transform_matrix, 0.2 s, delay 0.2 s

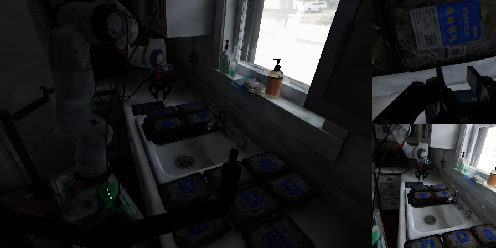R 486 275 155, 1 3 -100, -91 42 0, 37. Camera -92 -675 673, 54 66 -53, 78 -63 0
matrix: -0.424 -0.905 0.011 0.486 -0.905 0.424 0.032 0.275 -0.033 0.003 -0.999 0.155; gripper: 0.037

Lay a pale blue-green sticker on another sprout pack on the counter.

matrix: -0.454 -0.891 -0.001 0.525 -0.891 0.454 0.007 0.346 -0.006 0.005 -1.000 0.122; gripper: 0.038
